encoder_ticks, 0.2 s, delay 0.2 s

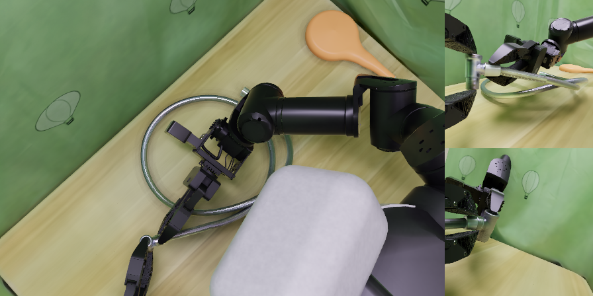R joints -23 -27 52 -80 -73 43 47, 266 106 108, -17 98 -5, 32 1 -95, 23. L joints -49 76 -120 -115 -43 11 40, 273 141 106, 55 -80 -25, -19 17 -97, 54. Camera 155 39 1118, 15 -15 -98, -70 -71 0
1791,1746,2644,1137,1222,2537,2585,23,1485,2912,684,738,1557,2179,2503,54

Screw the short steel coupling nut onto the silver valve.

1791,1746,2645,1137,1222,2537,2585,0,1488,2913,687,737,1556,2178,2503,20
